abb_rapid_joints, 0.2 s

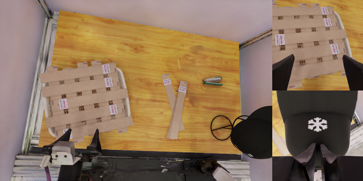R joints -37 75 107 -91 1 3, 180 -444 334, 39 -34 -86, -65 -76 0, 7. L joints -6 34 49 -36 0 -13, 238 272 280, 93 -11 -35, -3 -98 22, 85. Camera 302 198 827, 13 -19 -97, -2 -98 19
T_ROB_R: MoveAbsJ [-37.2,75.2,107.2,-90.9,1.1,3.5], vmax, fine, tool0;
T_ROB_R: g_MoveTo 6.9;
T_ROB_L: MoveAbsJ [-6.1,33.6,49.2,-35.6,0.2,-12.9], vmax, fine, tool0;
T_ROB_L: g_MoveTo 85.2;

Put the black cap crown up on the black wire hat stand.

T_ROB_R: MoveAbsJ [-37.0,75.6,107.3,-91.0,1.2,3.6], vmax, fine, tool0;
T_ROB_R: g_MoveTo 0.0;
